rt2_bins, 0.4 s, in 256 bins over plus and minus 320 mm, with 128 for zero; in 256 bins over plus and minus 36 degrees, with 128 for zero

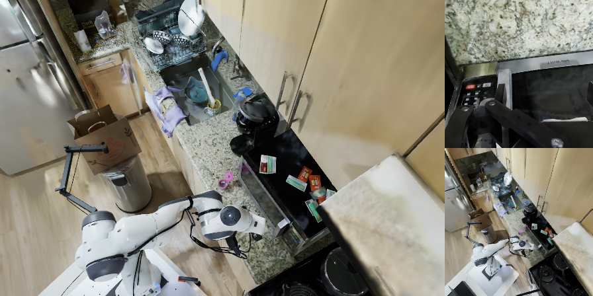R 450 -262 237, 39 -12 -91, 38 92 4, 88. Camera -18 -451 1654, 40 33 -85, 66 -75 2

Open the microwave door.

0 130 120 128 122 121 121 0
